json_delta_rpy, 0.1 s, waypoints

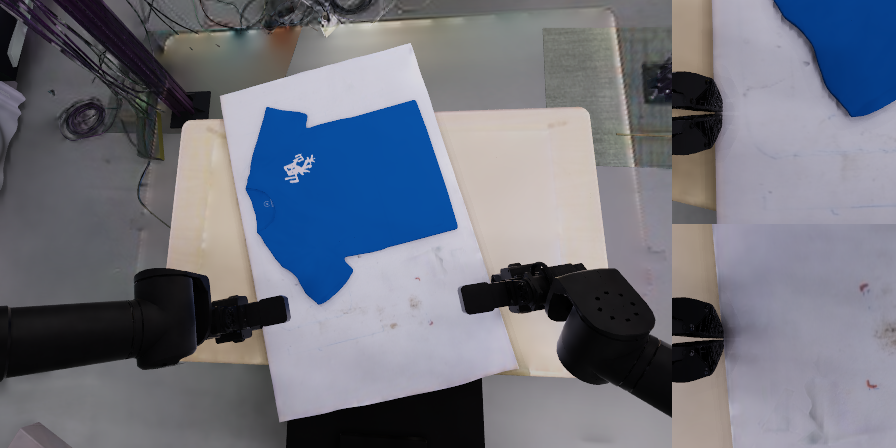R 336 -240 23, 4 7 -100, 98 18 5, 0. L 266 270 18, 3 -8 -100, -98 -21 -1, 0. Camera 297 -3 881, 20 12 -97, 2 -99 -12

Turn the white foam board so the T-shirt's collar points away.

{"right": {"position": {"x": -27.8, "y": 24.5, "z": 0.3}, "rotation": {"roll": 1.8, "pitch": 1.5, "yaw": -3.0}}, "left": {"position": {"x": 26.8, "y": 2.3, "z": 0.0}, "rotation": {"roll": -0.3, "pitch": -1.2, "yaw": -4.2}}}
